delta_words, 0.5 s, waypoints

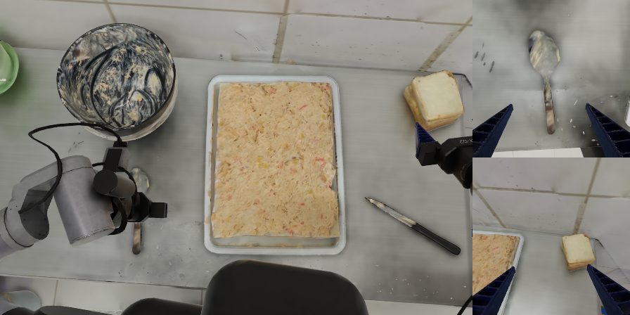R 372 773 257, -13 58 80, 99 3 13, 103. L -211 947 125, 7 99 11, 100 -7 -4, 103. Camera 1001, 0 97 24, 100 0 0

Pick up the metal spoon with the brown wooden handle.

L left 7 up 3 away 9 tipaway 3 ccw 3 tipleft 4
